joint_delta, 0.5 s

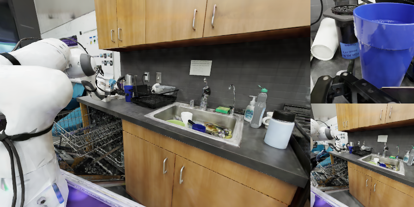R joints 31 65 -7 -56 -81 120 -63, 851 224 74, 74 -62 -26, -64 -77 0, 88. Camera -153 -410 319, 91 32 -28, 34 -94 2

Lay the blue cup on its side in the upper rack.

R488533500553507504478499
